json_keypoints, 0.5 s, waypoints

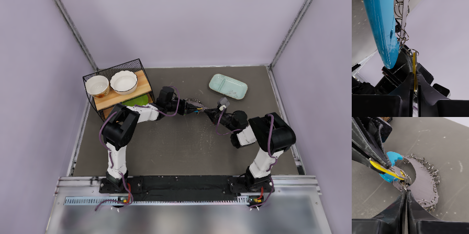R 352 -116 99, 69 72 -4, 72 -69 -1, 3. L 356 -67 121, 24 -87 -42, 71 -14 69, 4. Camera -165 16 960, 49 3 -87, 0 -100 -3
{"right": {"points": [269.2, -202.8, 104.3, 343.5, -108.0, 99.1, 360.0, -123.6, 98.8]}, "left": {"points": [327.3, 37.9, 171.9, 364.6, -68.7, 129.6, 347.6, -65.4, 113.1]}}

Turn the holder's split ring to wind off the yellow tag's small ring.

{"right": {"points": [269.2, -202.0, 106.3, 346.6, -109.8, 101.5, 360.8, -123.9, 101.4]}, "left": {"points": [321.6, 40.4, 173.1, 356.1, -65.8, 128.0, 341.6, -62.8, 114.4]}}
